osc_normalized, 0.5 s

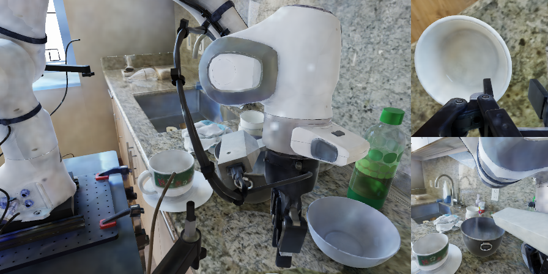R 385 -453 285, -11 -17 -98, 49 85 -20, 40. Camera 160 -680 631, 35 82 -45, 92 -39 0

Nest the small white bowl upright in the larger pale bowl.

[-0.009, 0.007, -0.214, 0.000, 0.000, 0.000, 0.10]
